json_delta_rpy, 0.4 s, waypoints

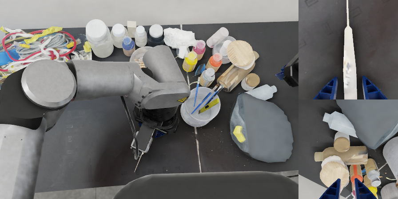R 362 -303 205, 11 14 -98, -67 74 3, 17. L 257 4 12, -28 13 -95, 41 91 0, 30. Camera 141 14 885, 23 -1 -97, -3 -100 0

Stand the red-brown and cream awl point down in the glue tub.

{"right": {"position": {"x": -0.7, "y": 0.7, "z": -0.9}, "grip": 0.17}, "left": {"rotation": {"roll": 0.0, "pitch": 0.2, "yaw": 0.1}, "grip": 0.00}}
